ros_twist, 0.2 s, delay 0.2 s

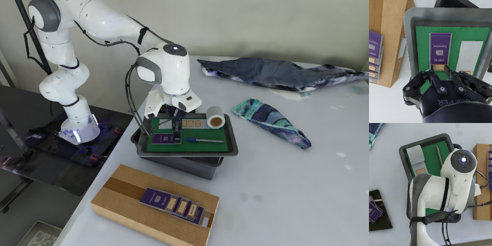R 584 -99 141, -1 0 -100, -32 95 0, 39. Camera 805 -671 714, -25 73 -64, 95 32 0

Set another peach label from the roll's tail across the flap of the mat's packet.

twist: {linear: {x: 0.004, y: -0.009, z: 0.005}, angular: {x: -0.02, y: 0.01, z: -0.01}}
gripper: {position: 0.020}
